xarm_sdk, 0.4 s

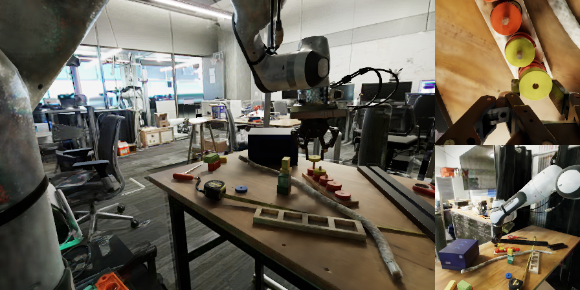R 730 29 78, 12 -2 -99, -43 90 -7, 36. Camera 46 -297 280, 64 74 -22, 75 -66 -3
arm.set_servo_cartesian([730.3, 28.7, 78.0, -175.7, 5.7, -154.0])
arm.set_gripper_position(369)

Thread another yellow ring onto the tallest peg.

arm.set_servo_cartesian([733.7, 32.5, 78.6, -177.5, 5.9, -153.0])
arm.set_gripper_position(2)
